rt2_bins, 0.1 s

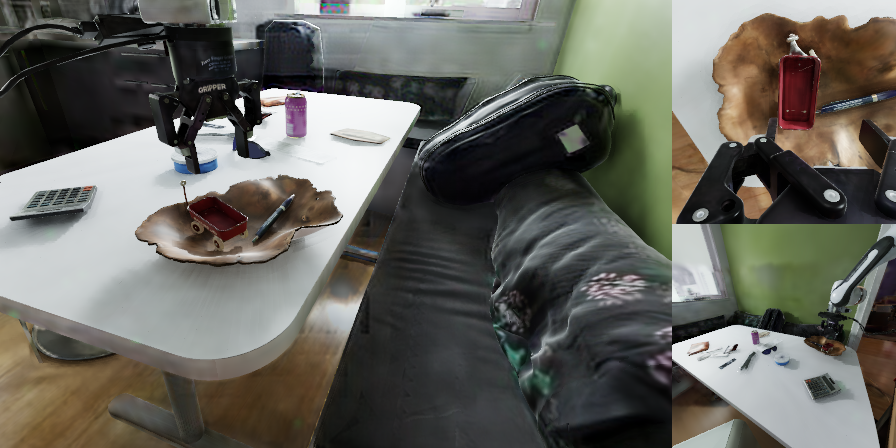R 523 -83 137, 3 1 -100, 100 -1 3, 76. Camera 263 -506 317, 67 54 -50, 64 -76 4

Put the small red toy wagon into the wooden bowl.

0 128 128 129 128 128 128 33
